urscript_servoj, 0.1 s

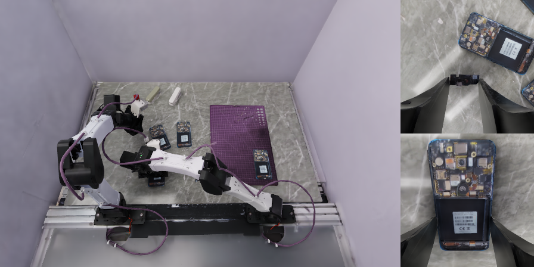R joints 74 150 139 -75 26 70, 182 177 24, 44 -4 -90, 4 -100 6, 71. L joints 3 94 62 -27 30 39, 380 265 93, 48 -48 -73, -70 -71 1, 41. Camera -181 10 954, 52 -3 -85, -1 -100 3
servoj([1.2920, 2.6208, 2.4223, -1.3048, 0.4530, 1.2191]) # right
rq_move(44) # right
servoj([0.0515, 1.6466, 1.0782, -0.4723, 0.5305, 0.6839]) # left
rq_move(134) # left

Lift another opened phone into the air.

servoj([1.2766, 2.4541, 2.3075, -1.3000, 0.4547, 1.2095]) # right
rq_move(165) # right
rq_move(149) # left
